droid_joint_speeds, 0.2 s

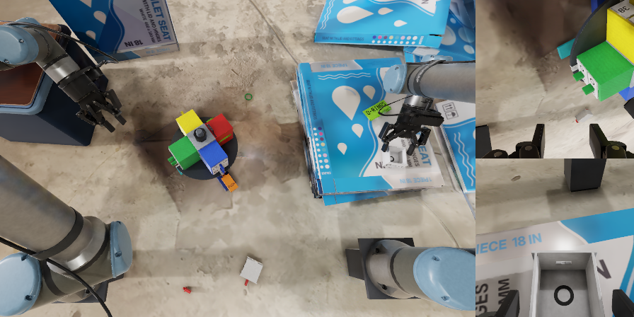R joints -92 -123 -107 -82 93 -174, 369 -572 150, -69 10 -71, 16 99 -2, 85. L joints -70 -113 -104 -97 73 15, 427 380 261, -49 -51 -70, 32 -86 40, 45. Camera 75 7 945, 33 -1 -94, -1 -100 1

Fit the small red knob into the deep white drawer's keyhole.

[0.00, 0.00, -0.02, 0.02, 0.00, 0.00, 0.04, 0.00, 0.00, 0.00, 0.00, 0.00, 0.00, 0.48]
